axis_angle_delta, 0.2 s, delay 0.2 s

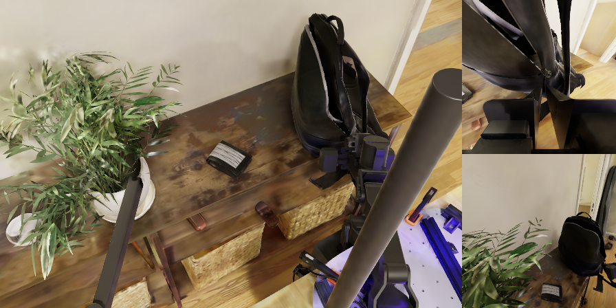R 212 -119 130, 79 -41 -46, -47 -88 -3, 6. Camera -234 492 1060, 51 -28 -81, -49 -87 -1

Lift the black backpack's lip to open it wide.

position: 0.0 -0.1 0.1; rotation: 0.95 -0.22 -0.21 0.1; gripper: 2.7
